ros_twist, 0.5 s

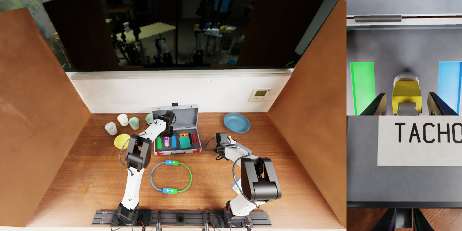R 354 -301 48, 39 -36 -85, -67 -74 1, 14. L 476 93 66, 28 2 -96, 8 -100 0, 37. Camera -75 20 878, 68 2 -74, 1 -100 -2

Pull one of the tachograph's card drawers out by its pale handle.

right_twist: {linear: {x: -0.077, y: 0.067, z: 0.000}, angular: {x: 0.00, y: -0.03, z: -0.01}}
right_gripper: {position: 0.007}
left_twist: {linear: {x: 0.000, y: 0.000, z: 0.000}, angular: {x: 0.00, y: 0.00, z: 0.00}}
left_gripper: {position: 0.037}
